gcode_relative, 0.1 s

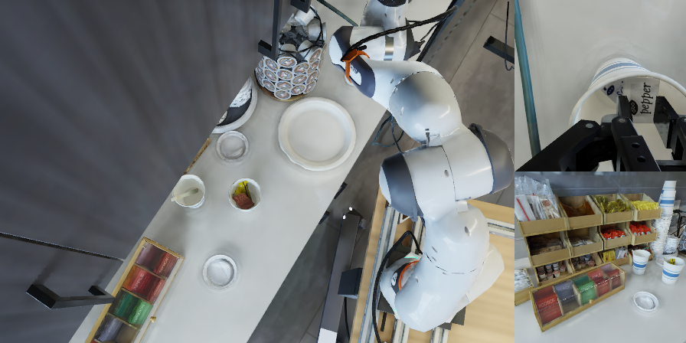R 275 -555 96, -1 1 -100, 65 76 0, 25. Camera 393 120 1389, 6 -22 -97, -96 -27 0

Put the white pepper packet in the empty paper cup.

G91 G1 X-0.3 Y-0.1 Z-0.6 A0.0 B0.2 C0.0 S39.8
